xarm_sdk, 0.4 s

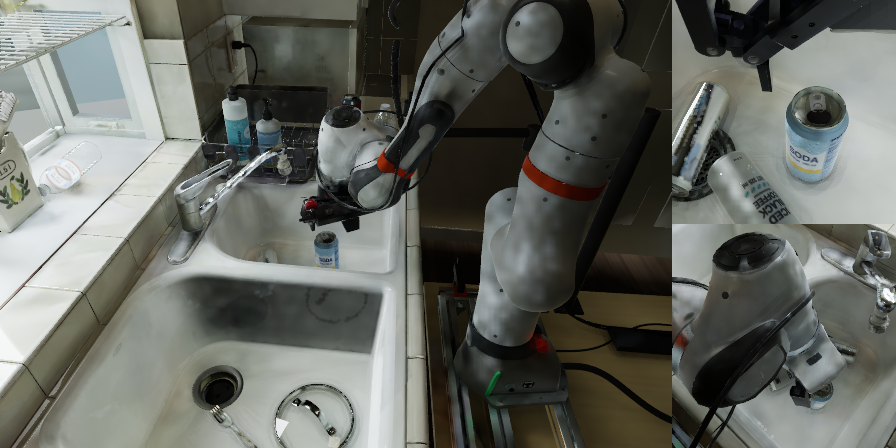R 364 -289 -13, 13 -27 -95, -89 -46 1, 88. Camera 247 604 657, 9 -80 -60, -99 -11 0
arm.set_servo_cartesian([363.6, -288.7, -12.7, 179.2, -17.3, -62.1])
arm.set_gripper_position(850)

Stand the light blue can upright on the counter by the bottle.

arm.set_servo_cartesian([370.6, -301.5, -14.0, 178.7, -17.6, -63.4])
arm.set_gripper_position(848)
